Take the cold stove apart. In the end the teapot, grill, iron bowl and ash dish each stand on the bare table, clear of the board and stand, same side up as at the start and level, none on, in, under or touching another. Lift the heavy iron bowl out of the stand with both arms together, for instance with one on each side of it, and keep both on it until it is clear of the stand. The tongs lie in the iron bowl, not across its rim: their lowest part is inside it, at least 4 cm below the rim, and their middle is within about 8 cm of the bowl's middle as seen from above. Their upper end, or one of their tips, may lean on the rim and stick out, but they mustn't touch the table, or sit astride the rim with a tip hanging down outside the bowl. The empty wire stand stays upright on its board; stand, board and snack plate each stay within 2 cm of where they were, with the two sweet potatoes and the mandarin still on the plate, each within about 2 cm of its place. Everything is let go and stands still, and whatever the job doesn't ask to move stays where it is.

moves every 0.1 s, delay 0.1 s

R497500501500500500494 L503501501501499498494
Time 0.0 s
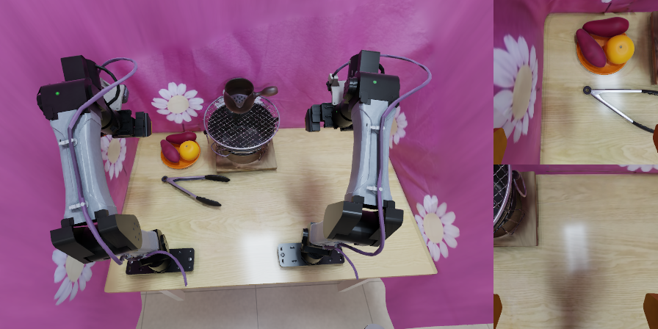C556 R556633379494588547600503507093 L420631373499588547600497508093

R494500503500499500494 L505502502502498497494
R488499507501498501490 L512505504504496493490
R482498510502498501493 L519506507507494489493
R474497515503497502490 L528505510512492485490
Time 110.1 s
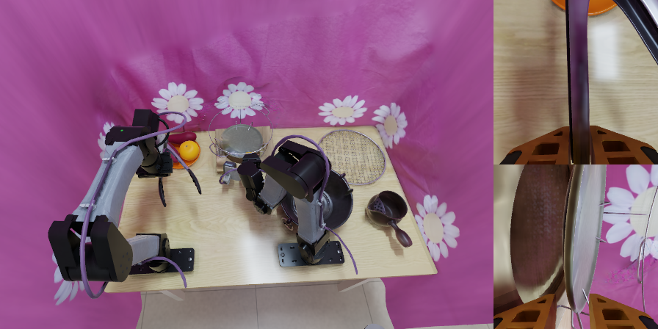C556 R504696396491530595496405530018 L436670364502597524599496511007

R496503504
R497504503
R498505503
R498505503
R498504503
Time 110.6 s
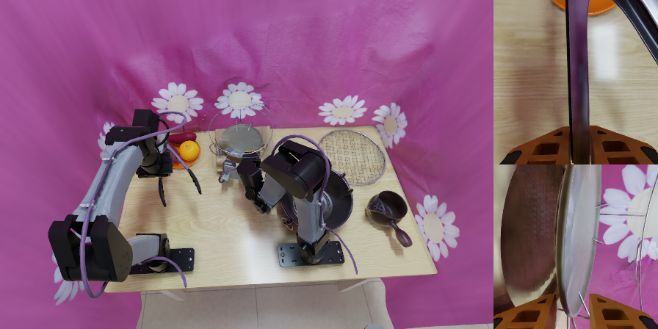C556 R504695396491530595497405529018 L436670364502597524599496511007

R498504502
R498503501
R498503500
R499502499
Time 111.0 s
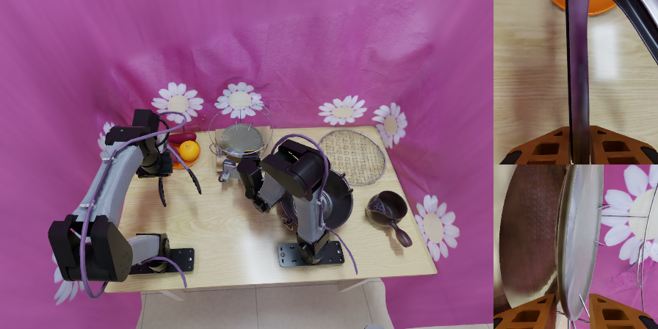C556 R503696397490530595496405530018 L436670364502597524599496511007

hold
hold
hold
R500500499500500500483
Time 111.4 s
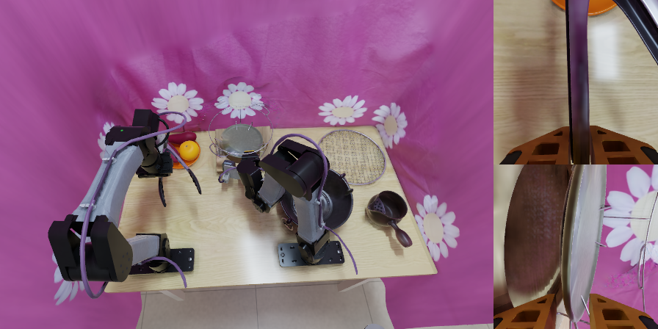C556 R503697397490531595495405530018 L436670364502597524599496511007

R500500500500500500483
R500500500500500501494
R501500500500501501495
R501500500500501501495
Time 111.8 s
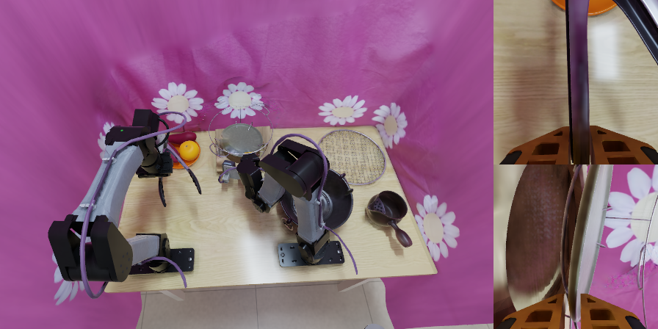C556 R503697397490531595494405530006 L436670364502597524599496511007

R500497499
R500495499
R500491498
R500487496
R500485496
R500483497
R500484498502501503495
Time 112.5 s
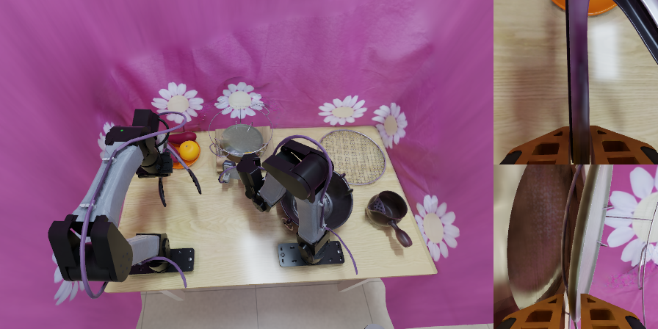C556 R504696397491533594492406532006 L436670364502597524599496511007

R500485499503501504495
R499485500503501505495
R499485500503501505495
R499485499503501505495
R499485499503501505495
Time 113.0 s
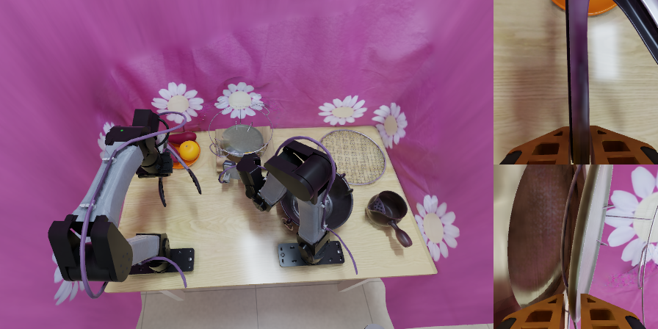C556 R504696396491534594492406533006 L436670364502597524599496511007

R499486500503501505495
R499487500504501505495
R499491500503501503495
R500494500502501502495
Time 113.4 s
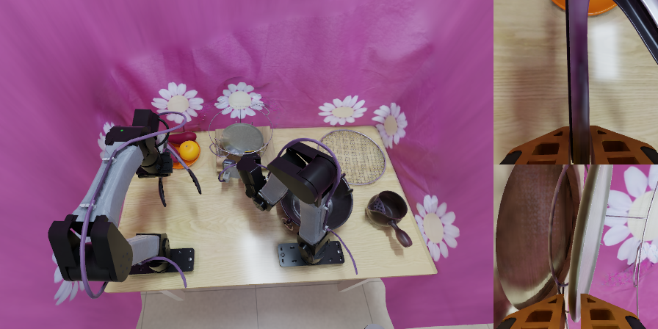C556 R504694396490533594493406533006 L436670364502597524599496511007

R500493502503501502495
R501494502502501502495
R501495502
R501496502
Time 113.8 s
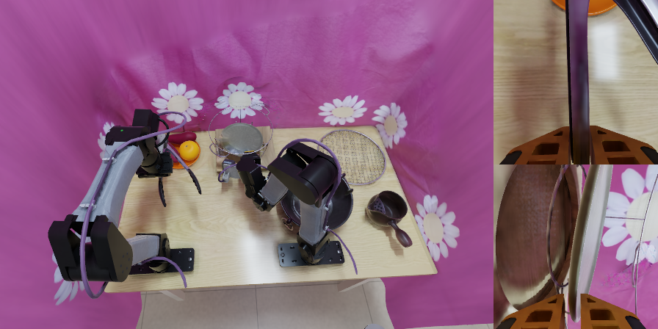C556 R503693396490533594494406532006 L436670364502597524599496511007

R501496502
R501497501
R501498501
hold
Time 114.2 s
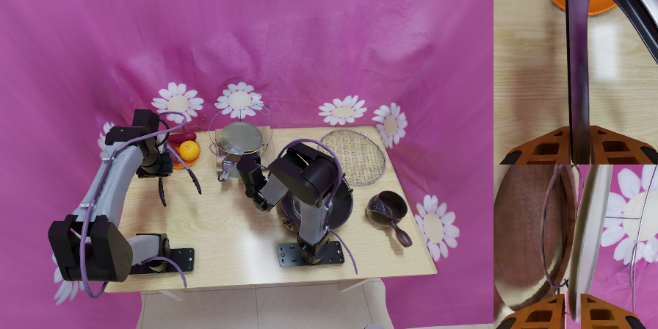C556 R503693396490532594495405531006 L436670364502597524599496511007

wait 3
R500500499 L501499502500502500493
R500499497501499499495 L501498503500503500493
R501497494 L503494507501508500493
R501495491501497498495 L505491511501513500493
R500493487501496497495 L507485516502519500493
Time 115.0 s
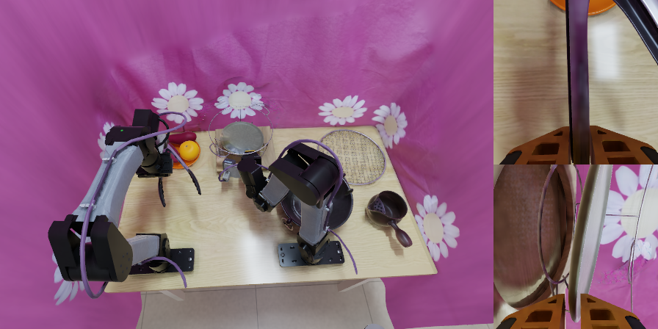C556 R504692395490531595496405531006 L436670364502597524600496508007

R499493485501495496495 L509482520503524500493
R500496481500493494495 L510482520502527500493
R502499479499493493495 L511483519502528500493
R503502475499492492495 L511485517501526500493
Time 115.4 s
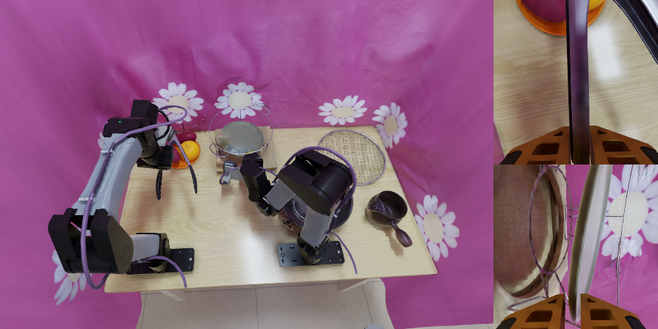C556 R504688391486528595496404528006 L439665369507596527599497487007

R502504472498491492495 L510487514501524500493
R501507469498490492495 L508491511500519500493
R501509468497490492495 L507493508500515500493
R498511468497490492495 L505496506499510499493
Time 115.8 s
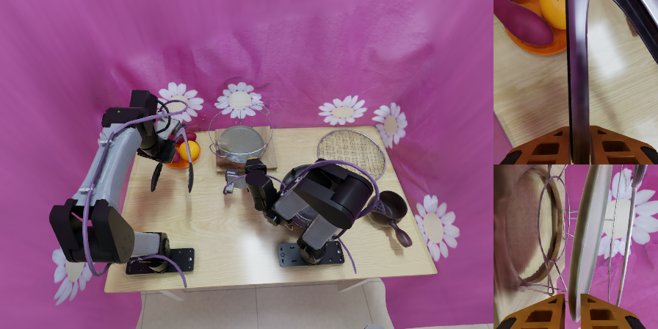C556 R505685382479526594494404526006 L441661373511596527595498467007

R496512468497491492495 L504498504499506499493
R493513468497492492495 L504499504499504499493
R492514468497493492495 L503499503499503499493
R490515468497493493495 L503499504499502498493
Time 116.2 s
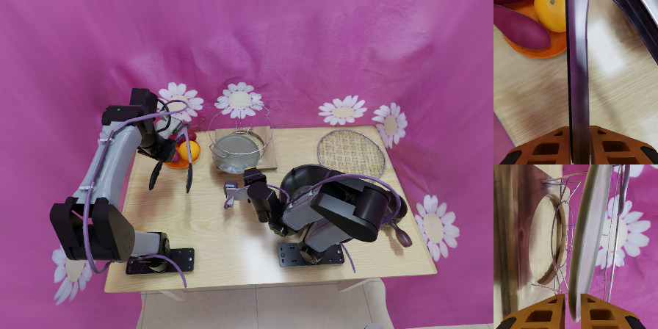C556 R502684372469526591491403524006 L442660373512596526593499463007

R489515469497494493495 L502499504
R487516469497493493495 L503499503
R485516469497493494495 L502499502
R484516470497492494495
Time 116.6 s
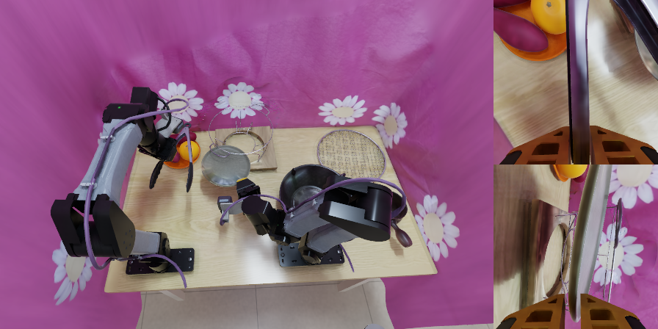C556 R495685361459527587487404523006 L442660374514596525592497461007

R483516470497492494495
R486520470496493493495
R489523469494493491495
R494525471492495490495
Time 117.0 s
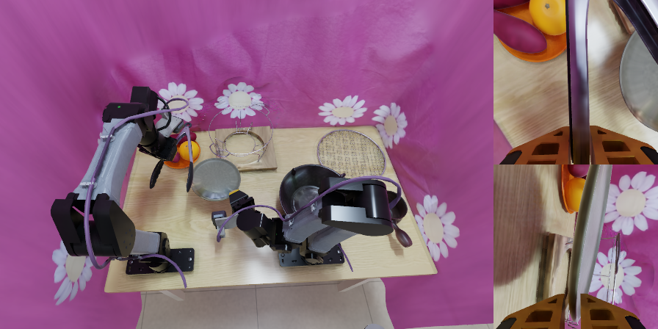C556 R489687351449528581485404524006 L443660374514596525592497461007

R499525475492497489495
R503522481493498490495
R506521487493500490495
R506520492494501490495
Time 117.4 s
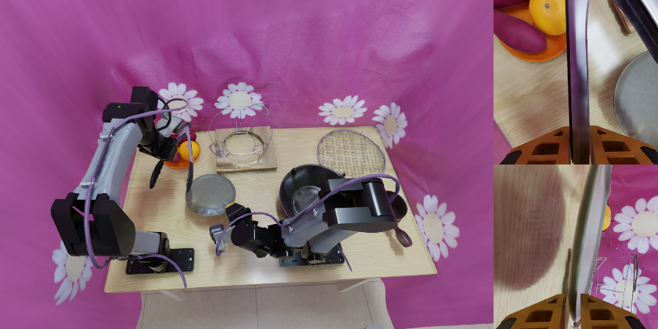C556 R487692342444537574480407531006 L443660374514596525592496461007

R504519493495501490495
R503516494496500491495
R502516496497500491495
R501517497497499490495
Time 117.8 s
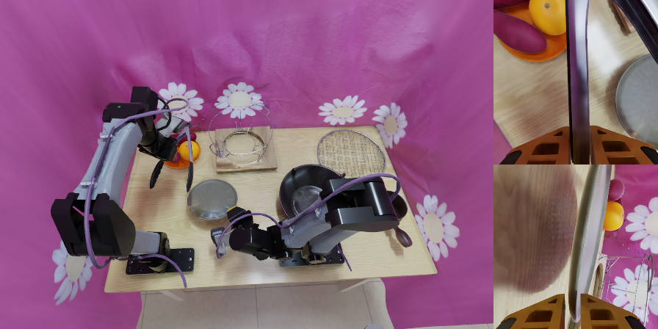C556 R488695340446542573478409536006 L443660374514596525592496461007

R500518498496499489495
R500518497497499489495
R500519497497498489495
R502519498497499489495
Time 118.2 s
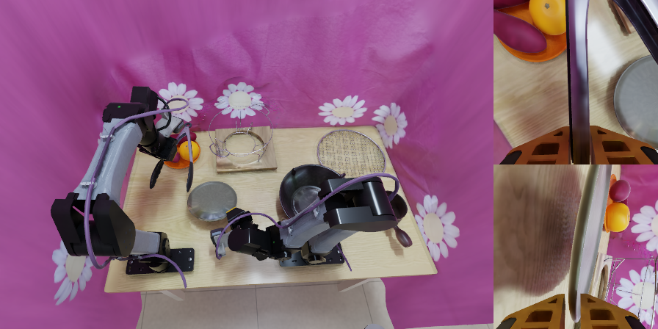C556 R488696340446544571477410538006 L443660374514596525592496461007

R502517498498498490495
R502515499498499490495
R502513500499499491495
R502513500499500491495
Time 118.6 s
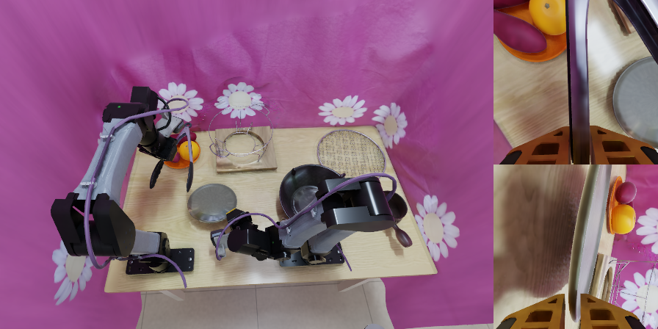C556 R488698339446546570476411540006 L443660374514596525592496461007

R502512501500500491495
R502512501500500491495
R503510501500500492495
R504507500500500494495
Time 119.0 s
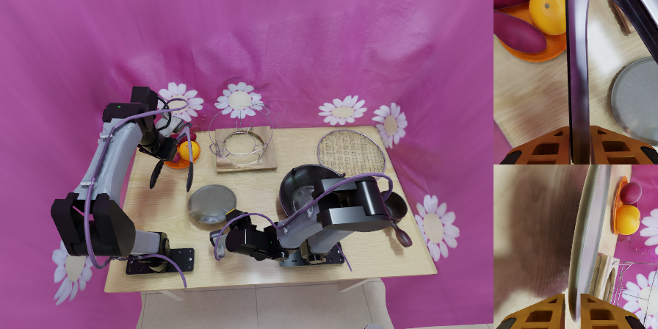C556 R488699339447548570473413540006 L443660374514596525592496461007

R503505500500500496495
R502503500
hold
hold
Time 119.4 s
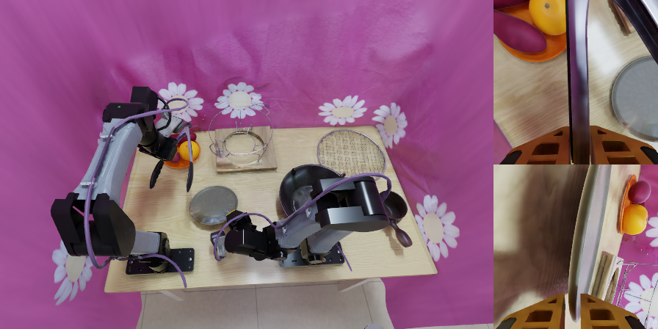C556 R488701339449551570469414540006 L443660374514596525592496461007

hold
hold
R501500500500500500514
hold
hold
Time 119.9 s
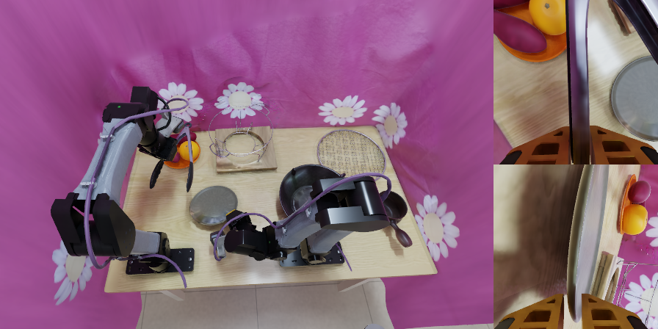C556 R488701339449551570469414541013 L443660374514596525592496461007

R501501500500500499490
R501501500500499499490
R501501500500500499495
hold
